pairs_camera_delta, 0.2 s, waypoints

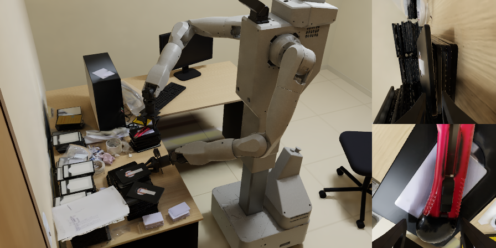R -208 10 2171, -4 87 50, -88 -27 39, 58. L -222 233 1967, -94 32 -6, 23 77 60, 17. Base. Head 0 50. Camera 1349, 0 -83 -56

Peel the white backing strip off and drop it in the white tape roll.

R: position x=+1 y=-16 z=-8 rotation rx=-0.2 ry=-0.2 rz=+0.3 grip=+2 | L: position x=-3 y=-3 z=-6 rotation rx=-0.6 ry=-0.8 rz=+1.3 grip=-15 | base forward=+0 left=+0 turn_left=+0.0 | head pan=+0.0 tilt=+0.1
